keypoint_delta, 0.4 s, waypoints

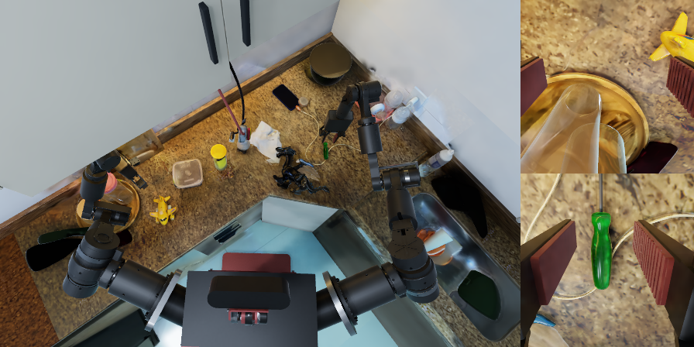R 317 1229 600, 0 100 0, 100 0 -4, 44. L -491 1152 383, -2 100 0, 72 2 -70, 86. Camera 1294, 0 94 33, 100 0 0

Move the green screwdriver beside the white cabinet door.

R498542500508500501486501501 L500500500
